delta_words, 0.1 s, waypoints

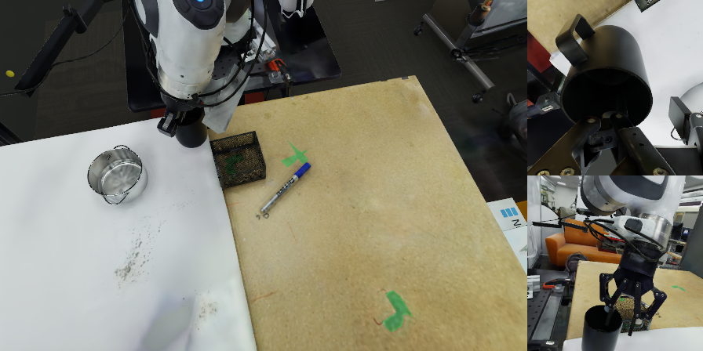R -196 605 436, -33 94 11, -33 0 -95, 45. Camera 717, 0 89 45, 100 1 0

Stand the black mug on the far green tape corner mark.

R right 1 down 14 tipaway 0 close 1
